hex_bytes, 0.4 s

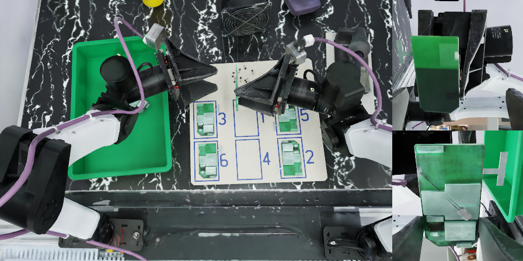R 42 666 285, -93 9 36, 10 100 1, 43. L -25 644 316, 94 4 35, 5 -100 -3, 77. Camera 850, -8 95 30, 100 8 0

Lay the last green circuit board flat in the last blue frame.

7F69157F35007E56D7AA592E733633B559A47761EB
